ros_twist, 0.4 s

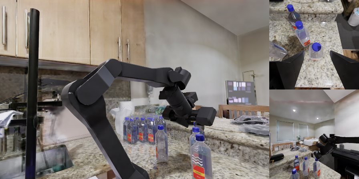R 306 14 219, 68 1 -74, 2 -100 1, 59. Camera -161 -269 344, 57 82 5, 82 -57 -4

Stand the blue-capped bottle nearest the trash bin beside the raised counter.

twist: {linear: {x: 0.030, y: -0.003, z: -0.034}, angular: {x: 0.00, y: -0.01, z: 0.00}}
gripper: {position: 0.060}
